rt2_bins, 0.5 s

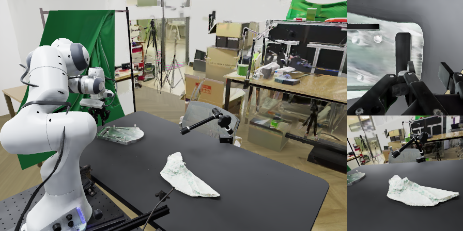R 432 568 75, -4 5 -100, -52 85 6, 37. Camera -191 -713 726, 64 65 -41, 71 -70 0

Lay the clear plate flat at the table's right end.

0 128 129 114 127 127 128 145
